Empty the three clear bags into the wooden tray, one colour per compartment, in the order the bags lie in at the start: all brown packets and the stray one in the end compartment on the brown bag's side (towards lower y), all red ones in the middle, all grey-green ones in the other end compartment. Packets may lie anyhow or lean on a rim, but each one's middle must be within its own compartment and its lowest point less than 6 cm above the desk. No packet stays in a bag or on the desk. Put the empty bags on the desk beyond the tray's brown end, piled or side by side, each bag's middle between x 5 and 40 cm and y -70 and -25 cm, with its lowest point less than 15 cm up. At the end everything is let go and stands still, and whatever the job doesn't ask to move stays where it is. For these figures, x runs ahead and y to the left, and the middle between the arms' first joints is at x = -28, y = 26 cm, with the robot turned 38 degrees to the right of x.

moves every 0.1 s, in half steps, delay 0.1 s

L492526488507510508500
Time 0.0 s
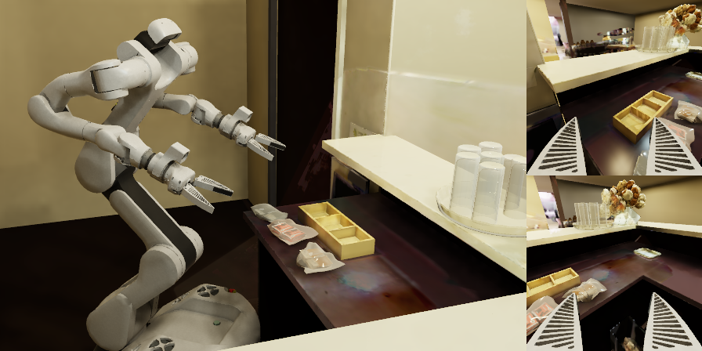C520 R470660634587538468465501406119e328607709 L514661754586538466463500407119e364606815

L484550478512520517500
L481558471514526521500
L482556468514526521500
L482556468516526520500
L482556468515526518500
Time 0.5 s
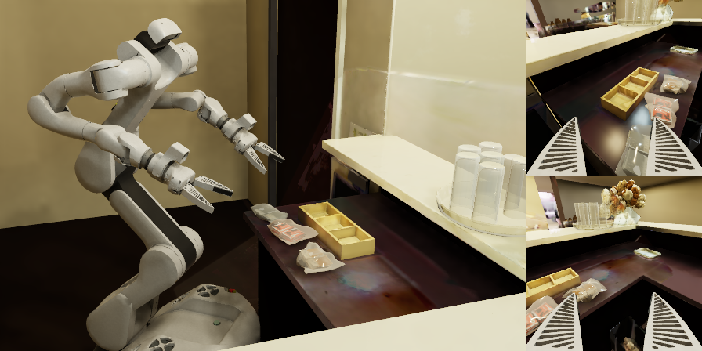C520 R470660634587538468465501406119e328607709 L509675750572555457447503415119e374613822

L482556468515526518500
L483558470516526520500
L487554475515524518500
L493544479512520515500
L491536482510518511500
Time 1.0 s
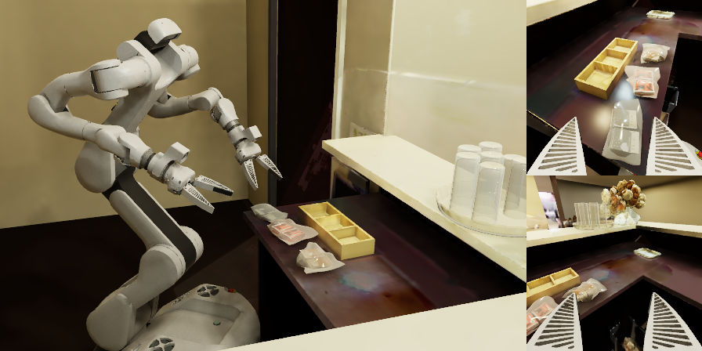C520 R470660634587538468465501406119e328607709 L504689743551572452430503429119e395625831

L497520491506510506500
L497516492504508505500
L492520490505508507500
L493520492505508507500
L495516493504506505500e542502511
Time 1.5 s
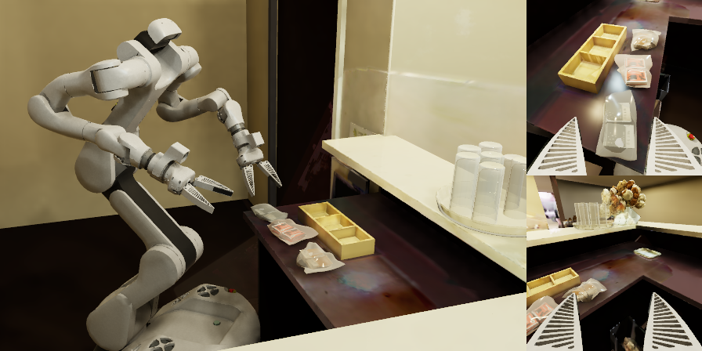C520 R470660634587538468465501406119e328607709 L503695740542577452423502436119e408629834

L496514495504506505500e536500511
L499514498504504505500
L499512496503504503500
L496510495503504503500
L494512496503504503500
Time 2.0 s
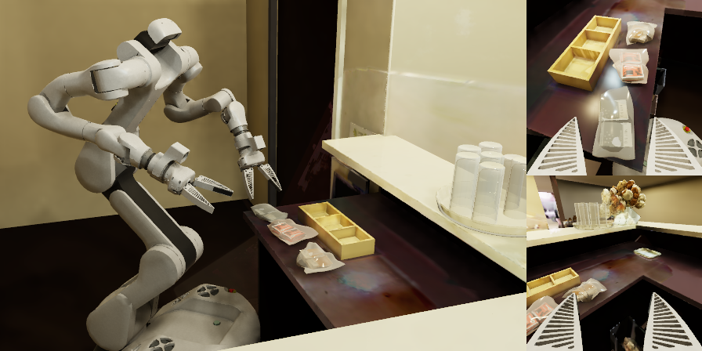C520 R470660634587538468465501406119e328607709 L502698739537580453421501439119e415629835

L497508497
L498504501e511494507
Le508494506
L502502506
hold
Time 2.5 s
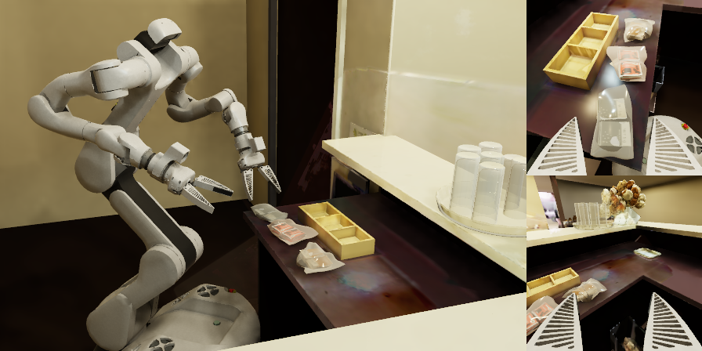C520 R470660634587538468465501406119e328607709 L501699738535581453420500440119e419629836

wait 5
R512510528513496493494 L500510500510502509500
R525518553525492487494 L498516507521502516500
R519512536517494490488 L515510514520500508500e651436537
R510504516509498495488 L514504516519498506500e625440528
R518508532516496490488e498510488 L516514522520498508500e623450511
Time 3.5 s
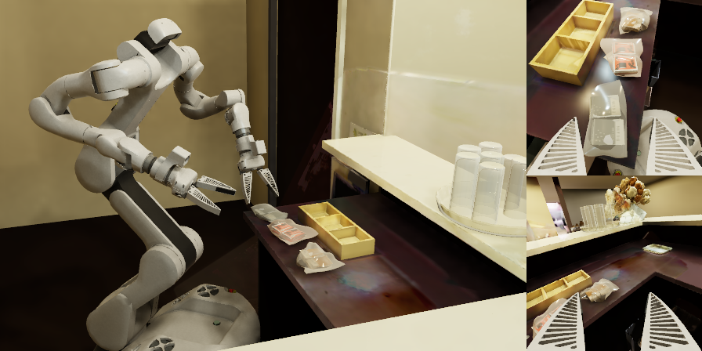C520 R473663640590537475469513406105e329609709 L499702736529585456419497442119e432625839

R528518556526492484488e501520485 L517522519522500509500e620460497
R522514545519492489488 L524516519518500504500e592466495
R524512543522492490488 L533518516509498497500
R529516558529490485488 L519530506
R522516543520494491488 L499524498e522468509
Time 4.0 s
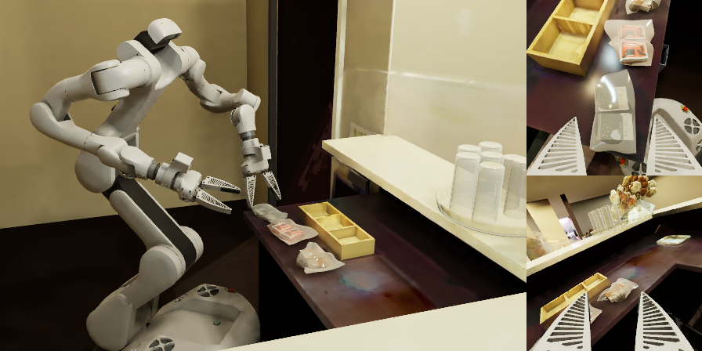C520 R478667652594531488477534409080e330612707 L501707739525591466419500441119e451618840

R524512543521492493490 L496524499e531460508
R528514556531490491494 L506530504
R520514539521492494500 L503522503
R521514541521492493500 L500512500e522474503
R529518558531488491500 L500514500e526470501
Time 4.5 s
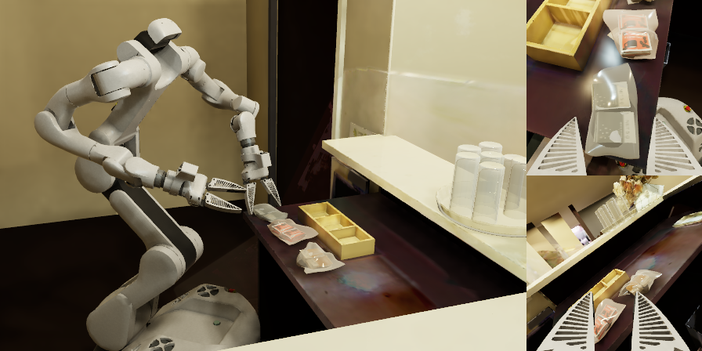C520 R484671663597526500486553416068e333619706 L501713739524591466419499441119e455613841

R521514541521490494500 L508508504
R523512541521490494500 L507500502502500499494
R528516556530488496500 L504498499500502500494
R520514539520492497500 L502500499500502500488e511484500
R522512543522490496500 L501500502500500500488e511484500
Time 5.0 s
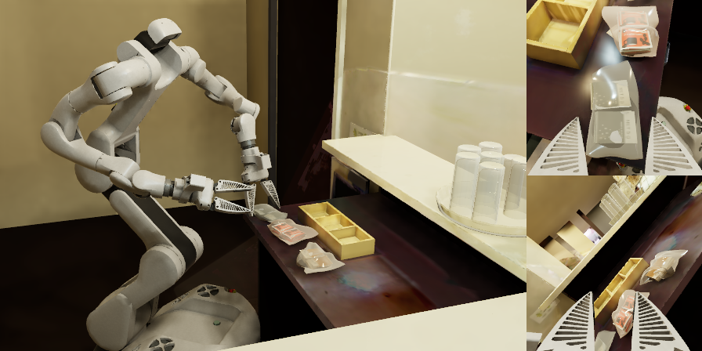C520 R489675675597520514495571430068e338626703 L501715739524591466419499441112e458610841

R526516556531486497500 L501498502500500500488
R532520567536482500500 L500500500500500500494
R534518566536482500500 L497502499500500500494
R534518564534482501500 L497488499500500500494
R534518564534482501500 L499472498500500500504
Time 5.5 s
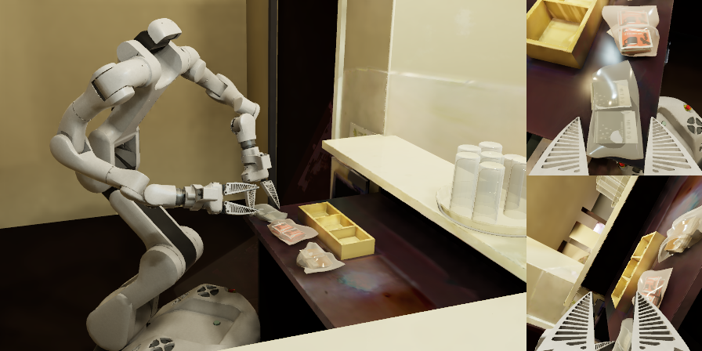C520 R495680689594514531503588452068e347636699 L501714739524591466419499441110e459608841

R534516564535482502500 L499456498
R534516564534482505500 L497448499
R532516565534480507500 L516444497
R533518563535480509500 L530444496
R531516557530482506500 L551446494e538462493
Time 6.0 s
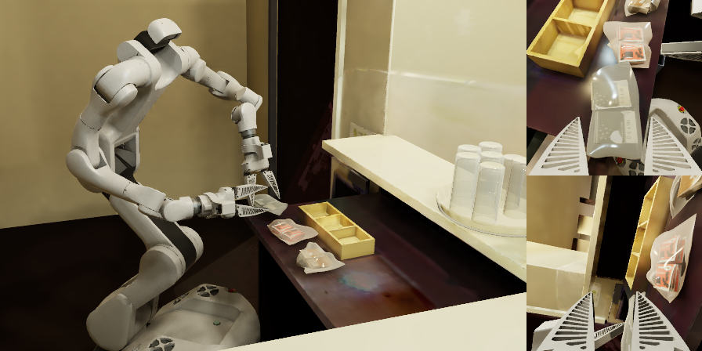C520 R502686705587506548503598482068e360646695 L502703738523591465419498441110e461604842

R528510547525484504500 L556456497e539462490
R522506539522488503500 L556460497501502496500
R514500522513492502500 L535476498
R508496510 L523482498
R503494503 L518484498
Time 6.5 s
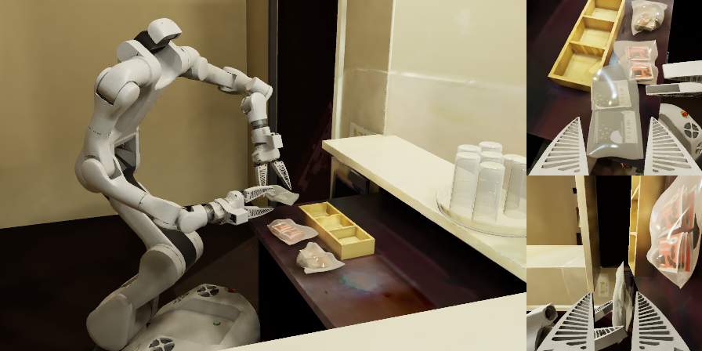C520 R507689714582500558500600500068e371651691 L511694737524591465418499442110e467598840

L525482499
L523484500
L517488500e512482498
L513490500e512480498
L515488499
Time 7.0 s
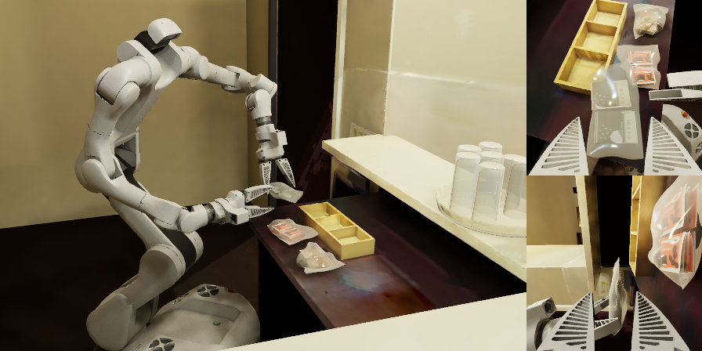C520 R507689715582500558500600500068e372651691 L515692736524591466418499442110e470597839

L512490498
L510492499
L508492499
L506494500
L503498501
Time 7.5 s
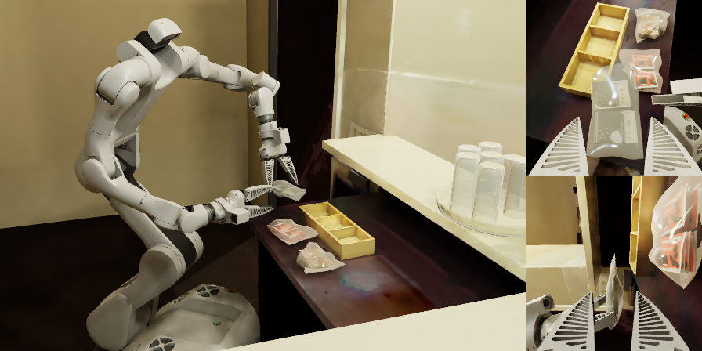C520 R507689715582500558500600500068e372651691 L518689736524591465418500442110e472595838

hold
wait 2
R524500513
R547500526500498500500
R538500516
R533502514497500499495
